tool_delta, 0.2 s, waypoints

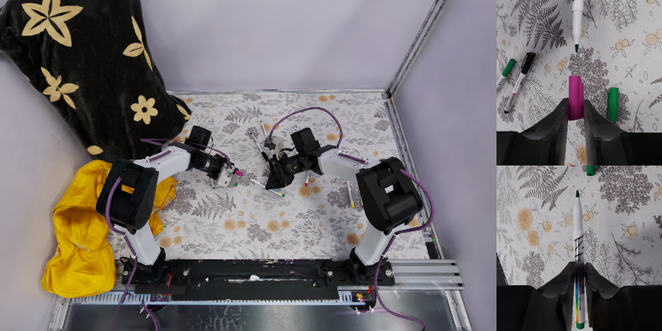R 54 893 444, -79 61 2, 40 50 77, 9. L -60 894 493, 79 61 -2, -41 51 -75, 13. Camera 972, -1 87 50, 100 2 0

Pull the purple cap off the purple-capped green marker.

R501500501501500500491 L499502502499500499487
